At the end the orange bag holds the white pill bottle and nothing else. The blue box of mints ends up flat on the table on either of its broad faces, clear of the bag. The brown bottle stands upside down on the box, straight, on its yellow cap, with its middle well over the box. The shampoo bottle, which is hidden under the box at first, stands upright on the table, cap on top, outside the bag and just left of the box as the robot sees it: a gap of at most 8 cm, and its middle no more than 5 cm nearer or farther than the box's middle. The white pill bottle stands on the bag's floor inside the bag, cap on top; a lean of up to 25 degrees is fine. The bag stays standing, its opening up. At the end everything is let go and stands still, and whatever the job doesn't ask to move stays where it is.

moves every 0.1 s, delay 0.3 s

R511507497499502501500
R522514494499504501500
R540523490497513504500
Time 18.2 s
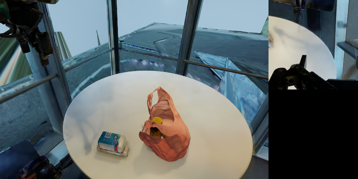C532 R427548364483597516418477553088e381477248

R548526488495520507500
R556527486493523508500
R559527487493523508500
R558526487492524507500
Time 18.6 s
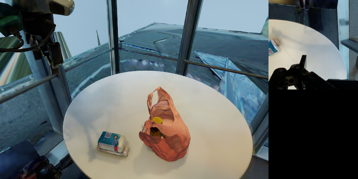C532 R435553362482597516424476561088e381476251

R558527486492524507500
R557528486491524507500
R556530487491524508500
R550533489490525508500
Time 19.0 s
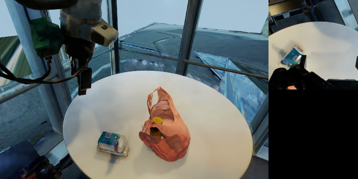C532 R461566354474596513458477588088e393468269

R544534491490526508500
R529536495490524507500
R520536496490522507500
R504535501494513504500
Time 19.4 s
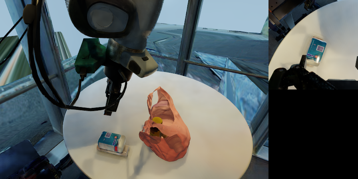C532 R483579348468594510496488599088e410466285

R496533503498506501500
R494518502
R498505500
R502496501
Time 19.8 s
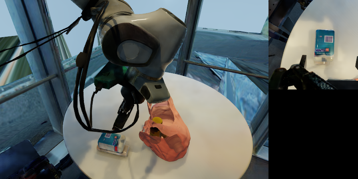C532 R489594347463592508521500598088e423469295

R500498500
hold
hold
hold
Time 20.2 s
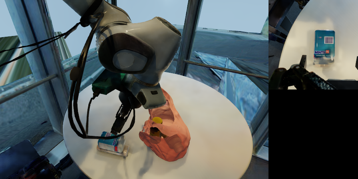C532 R488597347463593509522499597088e424469296

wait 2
R499513500502500503500
R497526500505500505500
R495537500507499507500
R493536502508499507500
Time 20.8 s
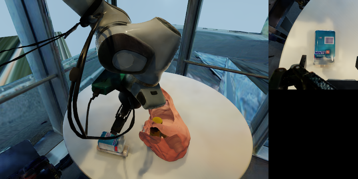C532 R488598347463592509523499597088e425469297

R493525504506500505500
R494520505503500502500
R492517506
R490516506
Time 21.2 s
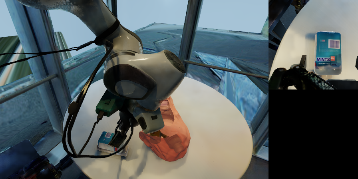C532 R485610347455588516522494597088e432473302

R494512503
R496508502
R496507502
R495509502
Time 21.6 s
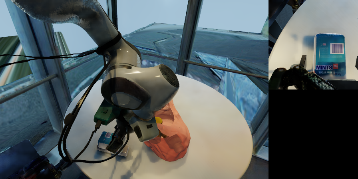C532 R482618349453586518523492597088e435475305

R496508503
R498504502
R498504502
R497505501
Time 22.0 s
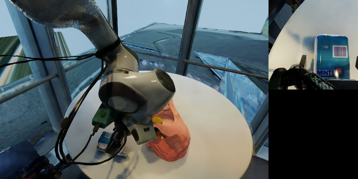C532 R480621349453586518523492597088e436476306

R497507502
R498505502
R499502502
R500500501501500500460
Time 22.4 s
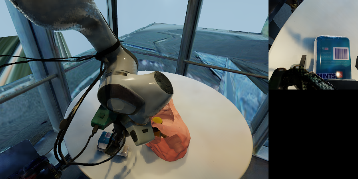C532 R479623350453586518523492597088e437476307

R500500501501500500460
R500500501500500500460
R499500500500500500460
R499500500500500500460
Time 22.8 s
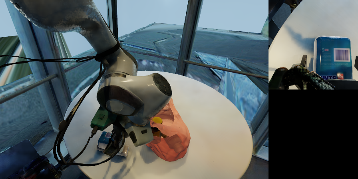C532 R479624350453586519523491597085e437477308

R500500500500500500460
R500500500500500500460
R500490500500500500460
R500480500
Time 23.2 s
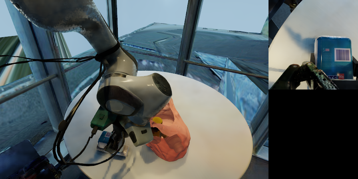C532 R479624350453586519523491597059e437477308

R495464507499503500490
R491457515498507501490
R480466535497512501490
R473479549497515501490
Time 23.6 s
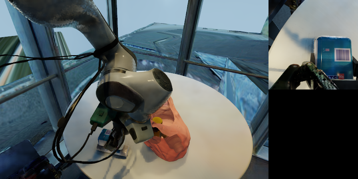C532 R479619351454586519524491597059e434475306

R468496558497515501490
R469503558497514501490
R472512555498514501490
R473520555498515501490
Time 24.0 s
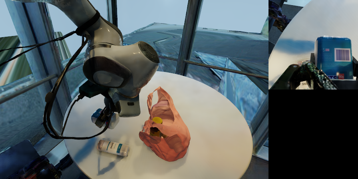C532 R470607366456587524541495591059e425470302

R478530546499514502490
R483535538499513502490
R494532519500508502490
R498527509500503500490
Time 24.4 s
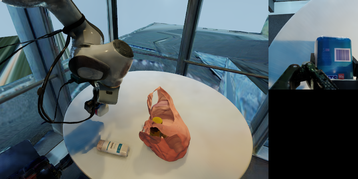C532 R458613388461587529559499581059e424473310

R501511503
R501502503
R500497503
R500498502
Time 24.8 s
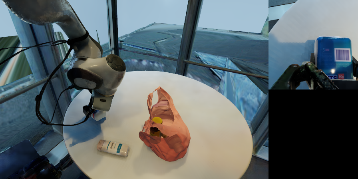C532 R455625395462587532566501575059e428478320

hold
hold
hold
R500505501
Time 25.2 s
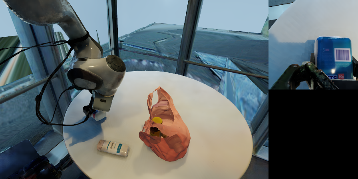C532 R455625396463587532566501575059e429478321

R500509500
R500511500
R501510501
R501506502
R501506501
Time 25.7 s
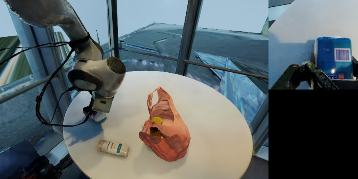C532 R454627396462587532566501575059e429479322

R501506500
R501505500
R501504500
R501503500
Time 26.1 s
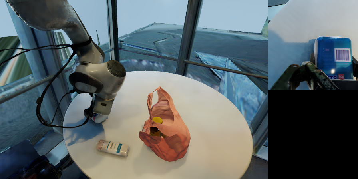C532 R455630396462587532566501575059e431481323

R501503500
R501503500
R501503500
R501503500
R500503499
R500503499
R500502499
R500502499
R500502499
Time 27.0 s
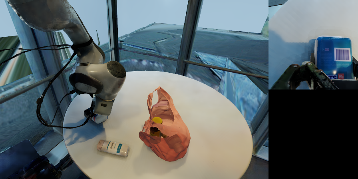C532 R455630396462587532566501575059e431481324

R500502499
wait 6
R500501499500500500522
R500501499500500500522
R500501499500500500522
R500499500500500500514
R500497501500500500506
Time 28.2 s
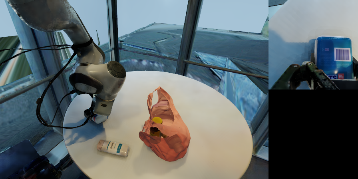C532 R455630396462587533566501575058e431481324

R500498500
hold
hold
R505487495
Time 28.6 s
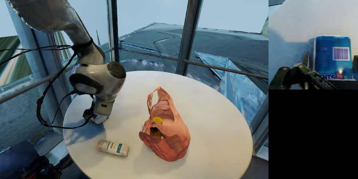C532 R455631396463587532566501575080e431481324

R510476490
R517461482499498497495
R519458476498496493495
R519459464495492485500
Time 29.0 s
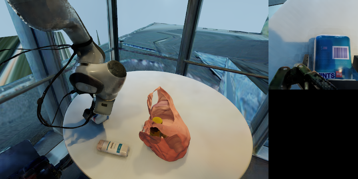C532 R456628395463587532566501575080e430480322

R518462455492488479500
R518469447490486477500
R518473446489487479500
R521484446488487480500
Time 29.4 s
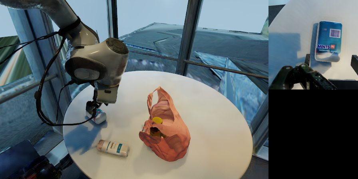C532 R465611384474593526559494581075e421471307

R521490448488486479500
R517503459488487481500
R515512467488488483500
R512523483492493489500
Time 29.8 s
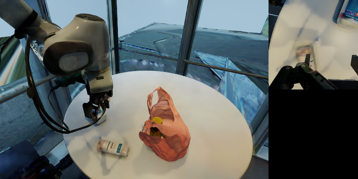C532 R472601362500600508538493592075e409466290

R511528492496497494500
R507519499
R504506502
R501496503
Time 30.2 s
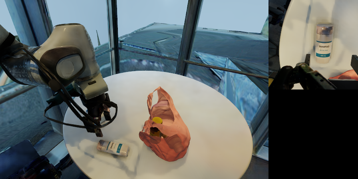C532 R477607350519598495524500597075e407466288

hold
hold
hold
hold
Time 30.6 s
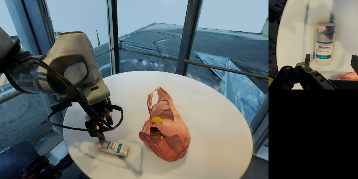C532 R479610350521598495523500597075e411466292

R504514499
R507527496
R509535496
R509528498
R507519500501500499500
R505513500
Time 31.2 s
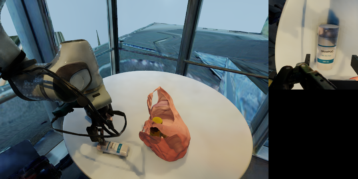C532 R479617349520598495523501597075e417467296

R503512499
R504510500
R503510500
R503509500
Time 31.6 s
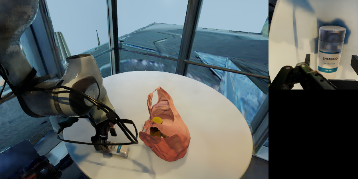C532 R481625348520598495523500597075e426471302

R502505500
R502505500
R502506500
R502508500
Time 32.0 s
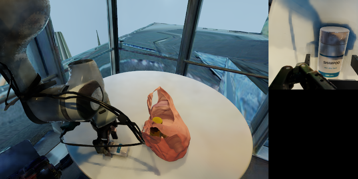C532 R482628348520598495523500597075e429472304

R502505500
R502502500
R501501500500500500460
R501501500500500500460
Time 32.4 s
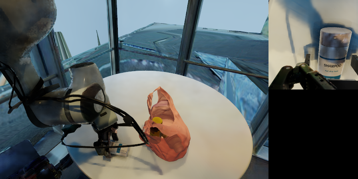C532 R483631348520598495523500597075e431474306

R501501500500500500460
R501500500500500500460
R500500500500500500460
R499499499500500500460
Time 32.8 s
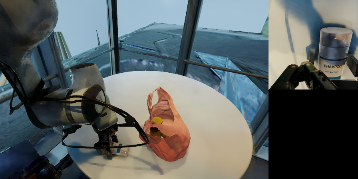C532 R483631348520598495523500597062e432474306

R499499500500500500460
R500498500500500500460
R500498500
R500499499
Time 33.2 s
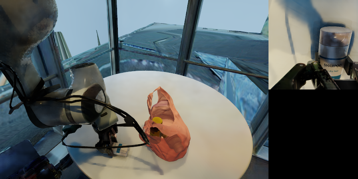C532 R483631348520598495523500597044e432474306

hold
hold
hold
hold
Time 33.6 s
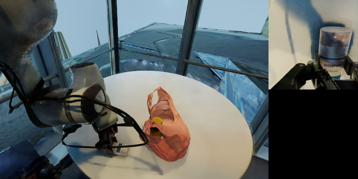C532 R483631348520598496523500597044e431473306

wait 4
R499489500
R499478500
R497468501502501502490
R495469503504502503490
R492477507507503505490
R491482510508504506490
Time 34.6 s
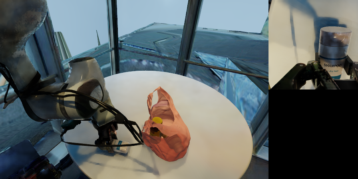C532 R483625348520598496524499597044e427471302

R490487512509504508490
R491487513510504507490
R488487515511505508490
R486487516511505509490
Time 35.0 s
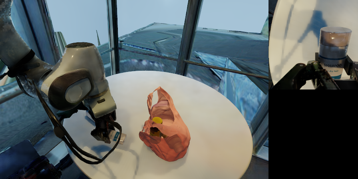C532 R480615351514599505529492595044e416467295

R482485522513506512490
R481483527515507513490
R474481536518508516490
R469482541519510519490
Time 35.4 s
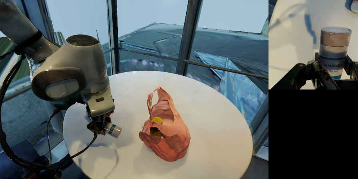C532 R475610357503598519538482591044e411466292

R466484547519509521490
R466487547519509521490
R466492548518508522490
R467495547517508522490
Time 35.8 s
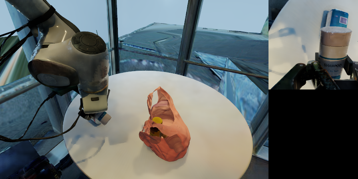C532 R465603369486591540553473580044e409466290

R469500545515507524490
R471503543515506524490
R475508538515504525490
R478512534515504525490
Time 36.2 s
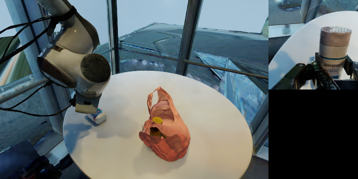C532 R450599388466570563571475566044e413467295

R484519526512502523490
R487523522511502520490
R494525515506501512490
R499526508503501505490
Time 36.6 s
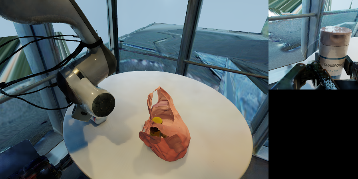C532 R437602405449535579582493557044e426475313

R501514502
R501502502
hold
hold
